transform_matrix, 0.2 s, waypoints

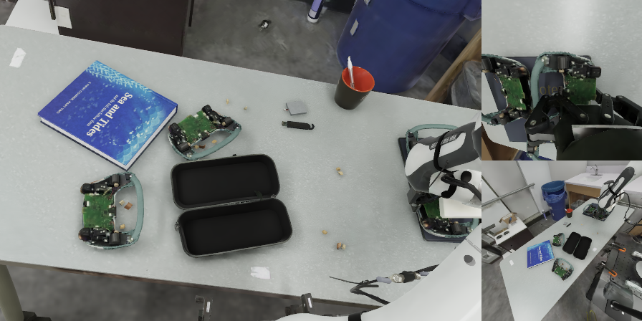R 425 -480 20, -2 -15 -99, 12 98 -15, 68. Camera 10 199 888, 52 -23 -82, -13 -97 18
matrix: -0.993 0.118 -0.019 0.425 0.119 0.981 -0.152 -0.480 0.000 -0.153 -0.988 0.020; gripper: 0.068

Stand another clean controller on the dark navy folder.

matrix: -0.993 0.117 -0.020 0.426 0.119 0.980 -0.157 -0.483 0.001 -0.158 -0.987 0.015; gripper: 0.028
